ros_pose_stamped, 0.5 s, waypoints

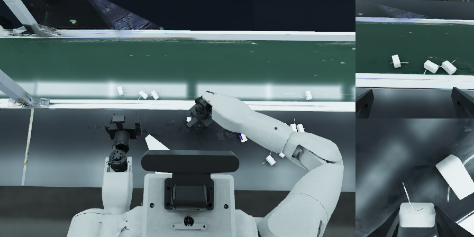R 470 -59 21, -3 3 -100, 71 70 0, 38. L 443 254 129, 93 2 -36, 3 -100 2, 90. Camera 43 16 1327, 31 2 -95, 3 -100 -1
right_pose: {position: {x: 0.4700, y: -0.0586, z: 0.0214}, orientation: {x: -0.388, y: -0.922, z: -0.007, w: 0.021}}
right_gripper: {position: 0.0382}
left_pose: {position: {x: 0.4433, y: 0.2535, z: 0.1290}, orientation: {x: -0.823, y: -0.018, z: -0.567, w: 0.001}}
left_gripper: {position: 0.0896}

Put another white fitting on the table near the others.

right_pose: {position: {x: 0.4706, y: -0.0580, z: 0.0233}, orientation: {x: -0.390, y: -0.921, z: -0.009, w: 0.020}}
right_gripper: {position: 0.0609}
left_pose: {position: {x: 0.4434, y: 0.2515, z: 0.1280}, orientation: {x: -0.823, y: -0.018, z: -0.567, w: 0.001}}
left_gripper: {position: 0.0895}
